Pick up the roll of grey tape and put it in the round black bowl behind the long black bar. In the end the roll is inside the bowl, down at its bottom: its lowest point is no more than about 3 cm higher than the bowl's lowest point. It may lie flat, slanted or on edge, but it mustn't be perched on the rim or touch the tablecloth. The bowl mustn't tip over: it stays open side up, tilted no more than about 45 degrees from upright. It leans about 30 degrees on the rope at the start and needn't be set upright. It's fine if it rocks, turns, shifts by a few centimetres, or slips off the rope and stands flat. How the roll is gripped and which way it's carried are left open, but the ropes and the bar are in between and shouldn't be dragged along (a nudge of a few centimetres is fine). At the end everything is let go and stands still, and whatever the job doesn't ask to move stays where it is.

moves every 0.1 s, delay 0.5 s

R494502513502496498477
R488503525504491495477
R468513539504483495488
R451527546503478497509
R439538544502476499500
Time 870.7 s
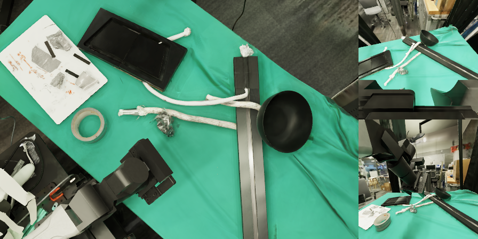C580 R490786270559570540557499418073

R436540540502475500500
R434539533502476499500
R432537529503475499500
R429538522504475499500
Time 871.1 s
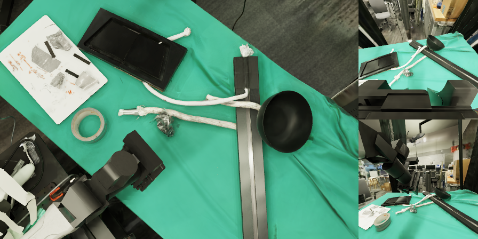C580 R481787281555565553569500428051

R428540516504475500500
R431541506502476500500
R435541499501478501500
R451536494499483501500
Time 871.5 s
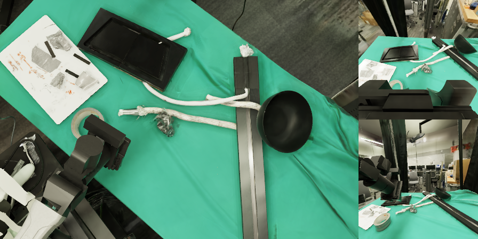C580 R459799293537564568588500452050

R464531491498488501500
R481521494498494501500
R490515495498497501500
R497512496
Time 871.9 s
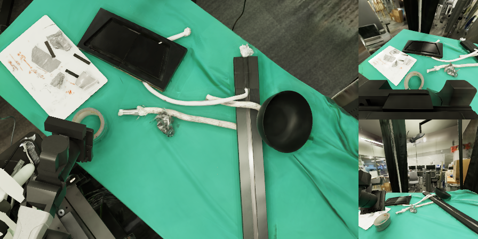C580 R435810296516562577598500480050

R498512495
R498513495
R498513494497500501500
R498512495
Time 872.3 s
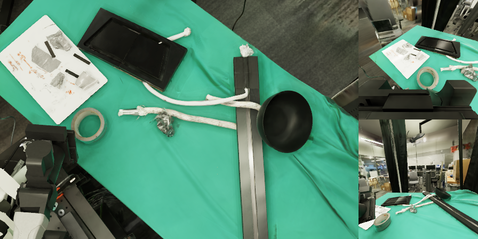C580 R427815295508562578600500490050

R498508496
R499503499
hold
hold
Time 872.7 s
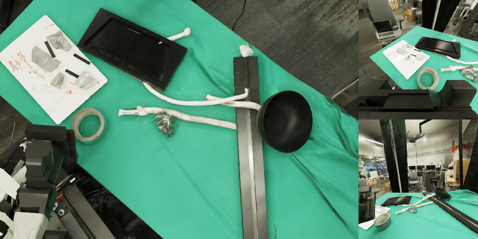C580 R427816295508562578599500490050

R501498520504499499500
R503495540508499499500
R505505552507500499500
R506509556507500499500
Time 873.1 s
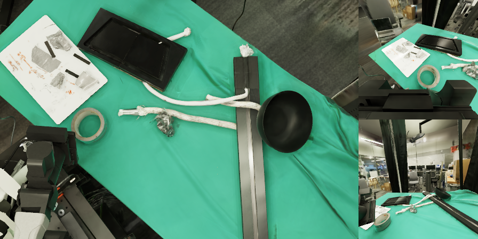C580 R427818294508563577599501490050

R506512549507500499500
R506513542507500499500
R505513530506500499500
R504515519504500499500
R503516509502500499500
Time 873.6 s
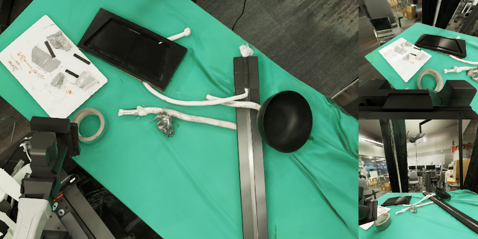C580 R427825303507564576599501490050

R503520501499500500500
R503516499
R503510500
R502504502
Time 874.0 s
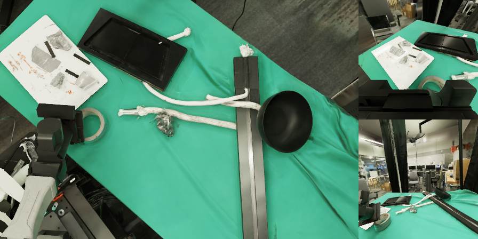C580 R428832312508563578599501490050

R502503502
R501503500
R500503499
R500501500
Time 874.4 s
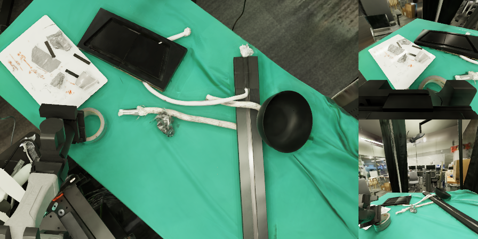C580 R428836311508563577599501490050

hold
hold
hold
hold
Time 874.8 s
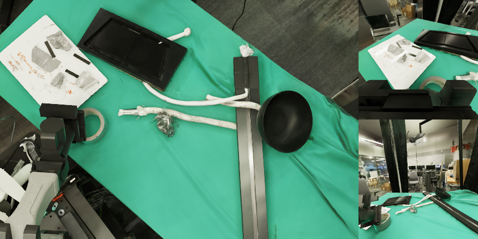C580 R428836312508563577599501490050

R501500500500500499460
R501500500500500499460
R501500500500500500464
R500500499499500500484
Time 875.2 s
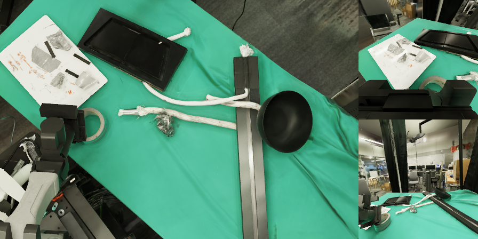C580 R428837312507563577600501490050

R500501499499500500485
R500501499499500500485
hold
hold
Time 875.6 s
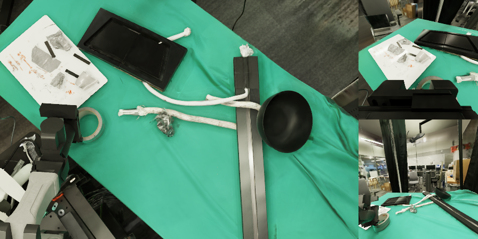C580 R428836312507563578600501490016

R500499492494500500490
R500497485488499501490
R506476489489501502490
R510456493493503502490
R526436504500508502490
R539422516507513502490
R554426519509518502490
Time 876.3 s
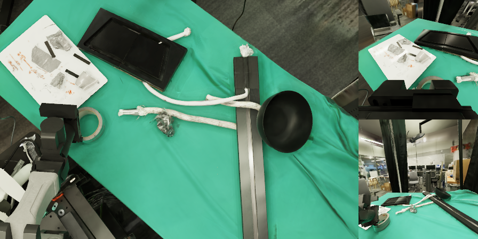C580 R428836312507565576600500491016

R561436515508520502490
R565451508506521503490
R567463505504522504490
R570473501503522505490
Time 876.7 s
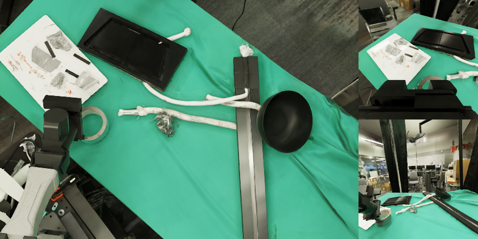C580 R436823313511569572599501484014

R571475499504523505490
R572476494505523504490
R573476492506522503490
R573477487506522502490
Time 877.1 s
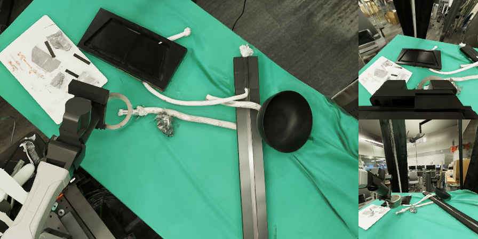C580 R459804317528562573592503461014

R573478483506522501490
R571479478507522501490
R571479474507522501490
R566480472506520500490
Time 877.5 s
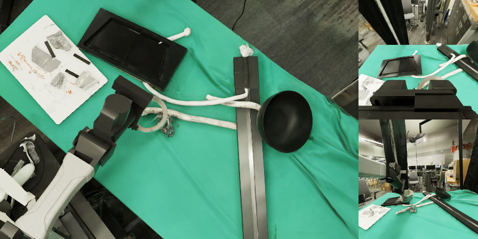C580 R484799314543562565579508440014

R562481471506519499490
R545484477505514498490
R533485483504511498490
R518487493503506498490
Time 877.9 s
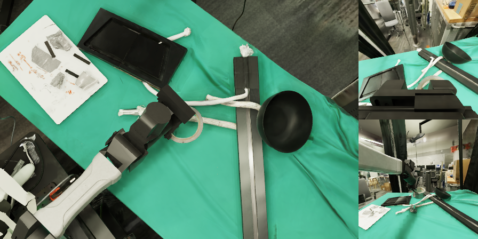C580 R508796306557561556563512423014

R510487500503504498490
R504488503503502498490
R503489503503502498490
R503489504503502498490
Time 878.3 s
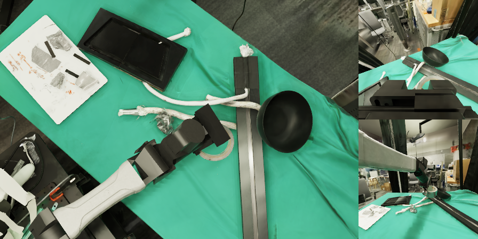C580 R525794296565559547549514414014

R502489504502502498490
R503489503502502498490
R502491503
R501497502
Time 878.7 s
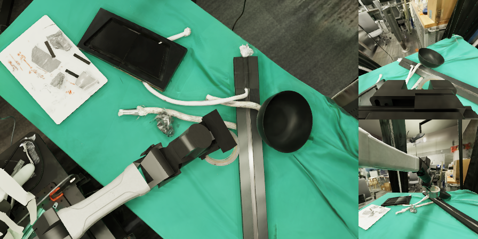C580 R527794295566559546548514413014

hold
hold
hold
hold
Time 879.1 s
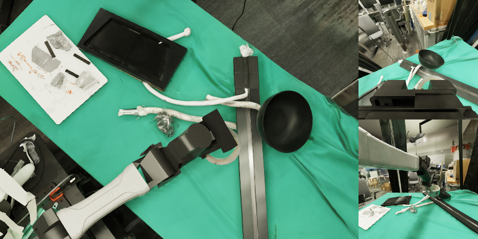C580 R528791295567557547547516413014

hold
hold
hold
hold
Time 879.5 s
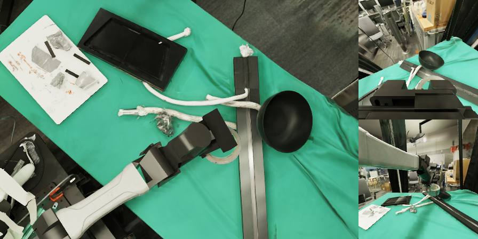C580 R528791296568557547547516413014

R511491513508498499490
R522483526516496498490
R540475536523495496490
R552469541528494494490
R562464538531493491490
R565461535533491490490
R563464530533487489490
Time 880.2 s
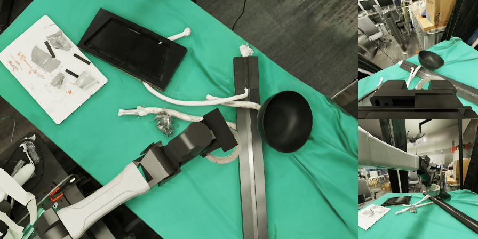C580 R529791298568556548546518413014

R561467526533484489490
R557496512524485492490
R555524499516487495490
R538545490505490500490
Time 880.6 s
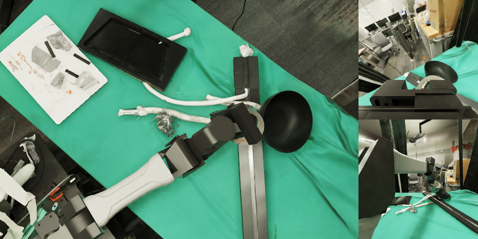C580 R548788309568540561550537421014

R523556487498492504490
R505545491494493505490
R497529495494494504490
R492515499494494502490
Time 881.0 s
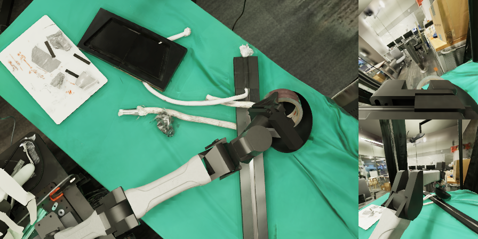C580 R570789314564518574559550437014

R492509499495494501490
R493510499496495501490
R493514500496495502490
R493514500497495502490
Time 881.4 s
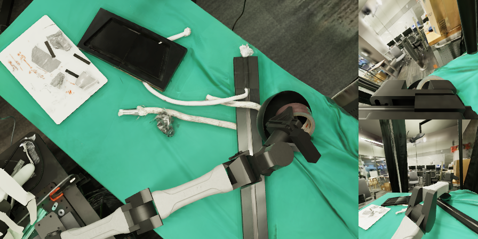C580 R577808309561526575556553436014

R494512501498496502490
R494509501499496501490
R495508501499496501490
R495508501499496501490
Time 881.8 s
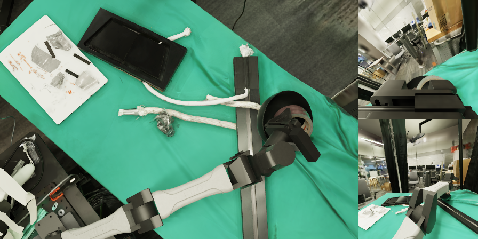C580 R577809308560528574556551435014

R495503501500496500490
R496503501500496500490
R497503501
R499498500
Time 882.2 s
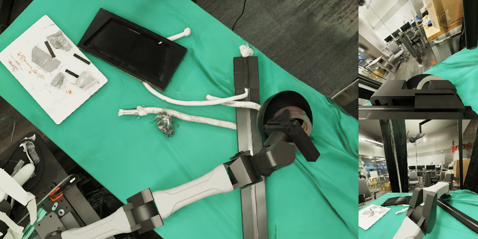C580 R576811308560531574556551434014

R500498499
R501498499
R502498499
R502498499
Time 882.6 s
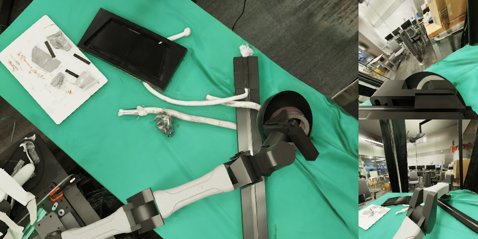C580 R575813309557532576557551436014

R502498499
R501498499
R501497500
R501498500
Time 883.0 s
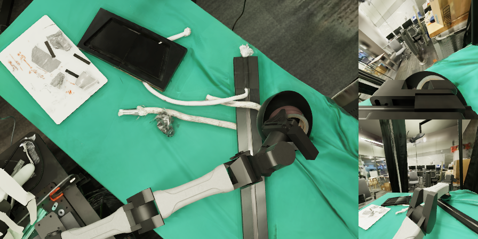C580 R575813309556532577558551437014

R501498500
R501498500500501499526
R501498500500501499526
R501498499500501499524
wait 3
R499496499
R500493499
R498486492500500500500
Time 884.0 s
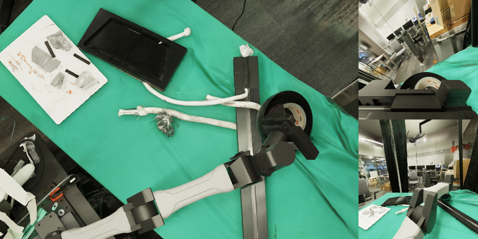C580 R575812309557530577559550437039

R496480486500499500500
R489470474495499499500
R485463464491498498500
R466451461486496496500
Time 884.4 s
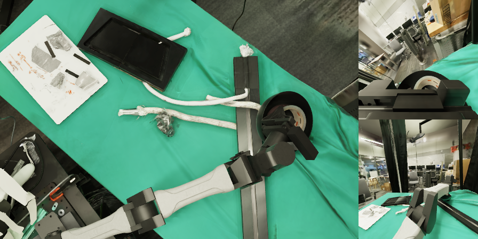C580 R575814309556531577558551437038

R450444465482494495500
R433447473481492495500
R428450479482491494500
R438470487485493497500
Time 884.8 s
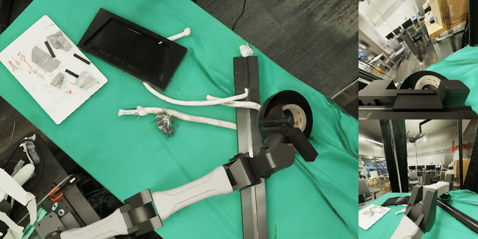C580 R573808305557534575559548435038

R451488493488494500500
R473509497491497504500
R487524497493499507500
R495528498494500508500
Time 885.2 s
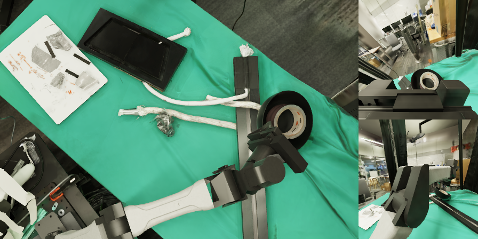C580 R557785293557539573566532432038

R496524499495500507500
R496519500496500506500
R497518500497500506500
R497516501498500505500
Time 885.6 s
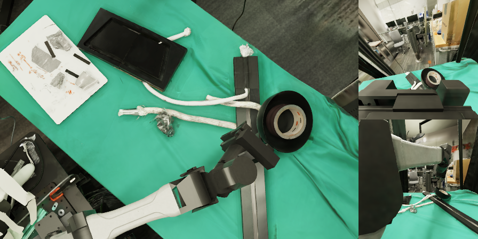C580 R546775292555539573571524434038

R499514501498500504500
R500512502499500503500
R501509502
R502508502
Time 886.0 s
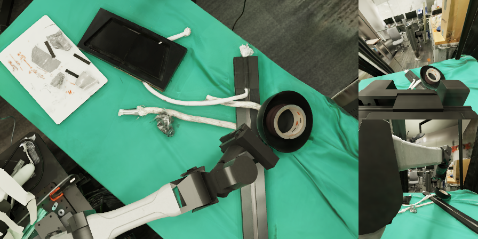C580 R545778291555543572570524432038

R502507501
R502506501
R501503500
hold
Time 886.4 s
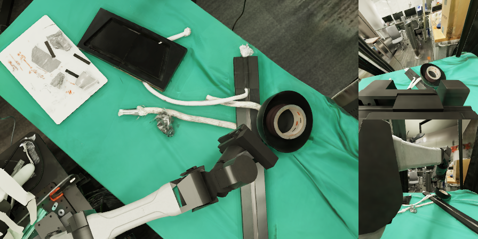C580 R544779291554545571569525432038

R501498500
R501497500
R501497501
R501497500
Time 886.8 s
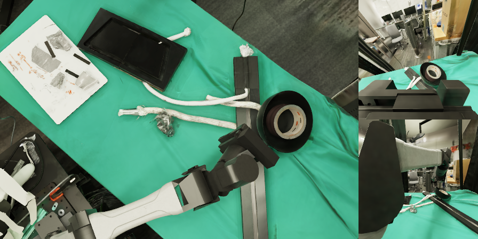C580 R545781291553546571569525432038

R501497500
R501497500
R501497500
R501497500
R501498500
R501498500
R501498500
R501498500
R501498500
R501498500
R501498500
R501498501
R500498500
R500498500
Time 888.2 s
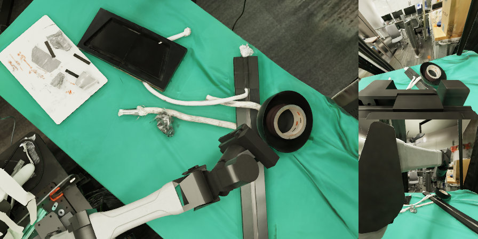C580 R545781292553546571569525432038

done
